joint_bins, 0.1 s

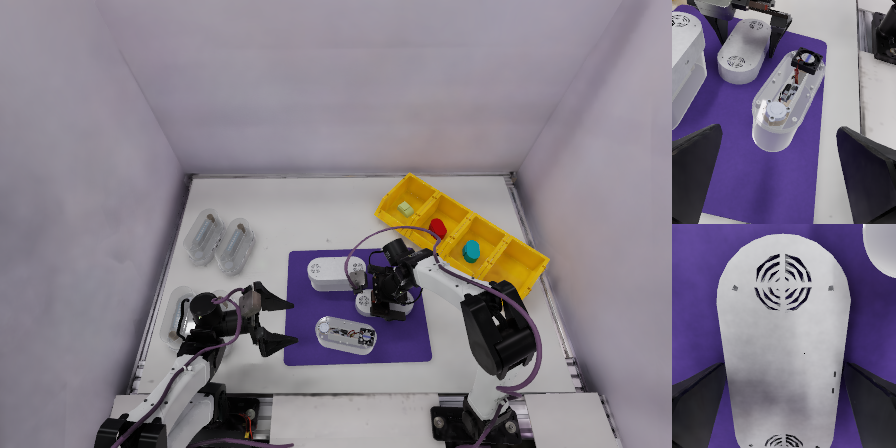R joints 28 108 67 -39 -23 -63, 292 -107 21, -4 42 -91, 100 5 -2, 86. L joints -3 54 10 32 74 3, 187 134 148, 22 -97 -6, -96 -23 17, 86. Camera -83 6 989, 55 3 -84, 4 -100 -1

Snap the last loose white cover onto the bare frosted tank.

128 127 127 129 129 128 236 128 128 128 128 128 128 233
